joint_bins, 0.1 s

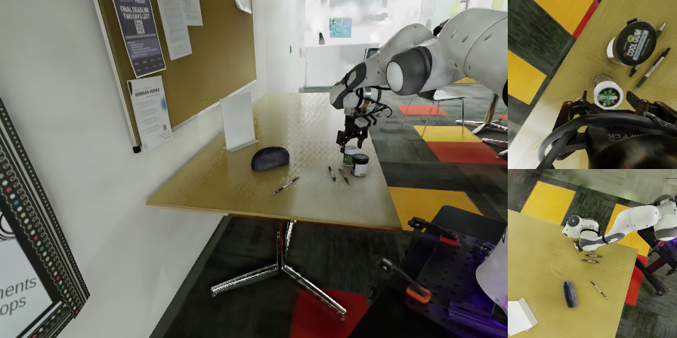R joints -33 70 -14 -54 16 124 -26, 596 -504 64, 0 0 -100, 36 93 0, 90. Camera 82 571 563, 66 -61 -45, -70 -71 -6

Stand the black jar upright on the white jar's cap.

131 114 127 108 128 134 126 255
